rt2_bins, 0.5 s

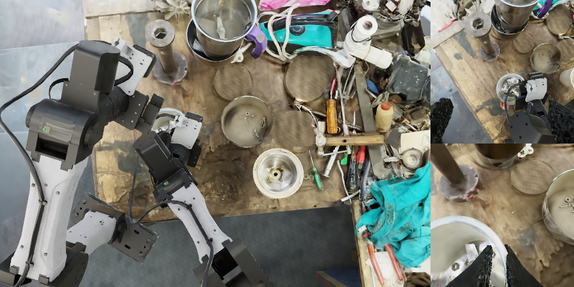R 294 199 115, 68 20 -71, 20 -98 -9, 15. L 277 278 405, 48 0 -88, 2 -100 1, 94. Camera 175 55 1188, 12 6 -99, 50 -86 1

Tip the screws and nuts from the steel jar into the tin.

0 128 128 126 128 128 128 255 128 128 128 128 128 128 0
